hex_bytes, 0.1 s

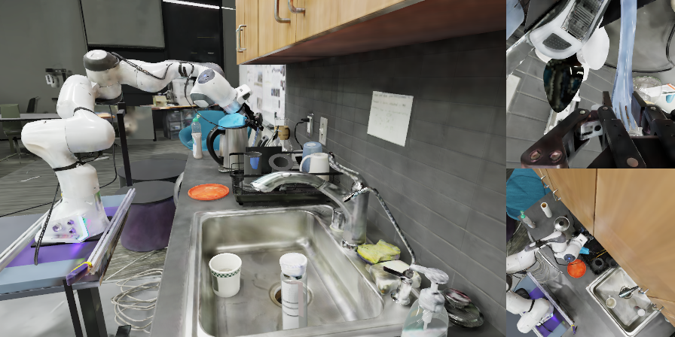R 23 212 1273, 58 64 51, -76 20 62, 26. Camera 556, 0 30 95, 100 1 0

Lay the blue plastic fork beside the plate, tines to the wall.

7528027DE800800800FF1
